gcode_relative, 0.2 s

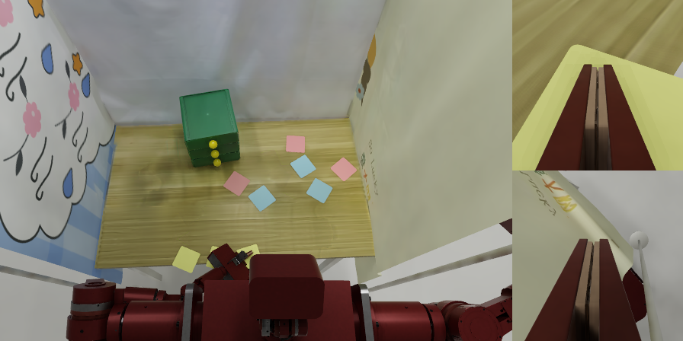R 264 -483 489, 29 1 -96, -65 -73 -21, 0. L 228 61 23, 50 -60 -62, -77 -64 1, 0. Camera -1 53 1313, 40 -1 -92, 0 -100 1

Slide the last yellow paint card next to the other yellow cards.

T2 G91 G1 X-1.3 Y0.3 Z19.2 A0.2 B0.3 C0.6 S40.0
